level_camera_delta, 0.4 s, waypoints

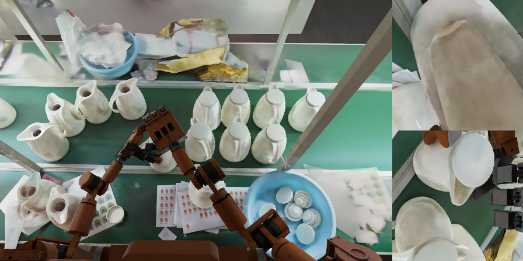R -167 1041 495, 10 99 -8, -36 -4 -93, 75, tips -131 -45 138, -176 -126 125, -155 -159 129, -131 -185 116. L -182 1145 492, 76 42 -50, 15 63 76, 89, tips -127 32 146, -188 153 115, -162 182 115, -131 202 103. Camera 1271, -1 88 47, 100 2 0

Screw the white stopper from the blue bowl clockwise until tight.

R509489503484480495514t501504503i481486498m483488494r484487495 L500500500500500500498t500500500i500500500m500500500
